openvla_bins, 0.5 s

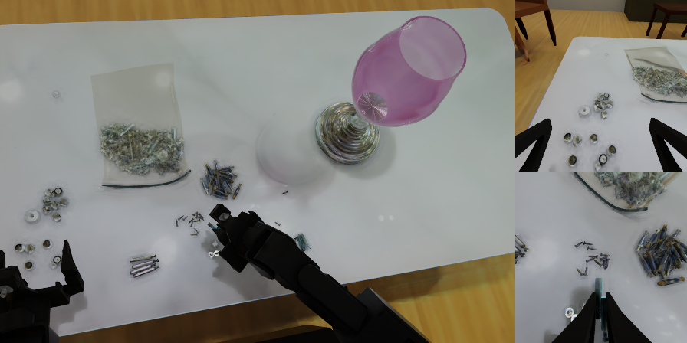R -77 118 869, -64 -16 75, 58 -74 34, 10. L -378 138 728, -23 -78 58, 97 -14 20, 99. Camera 920, 18 -30 -94

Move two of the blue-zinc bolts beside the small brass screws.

83 117 125 144 105 64 0 120 129 126 128 128 128 252
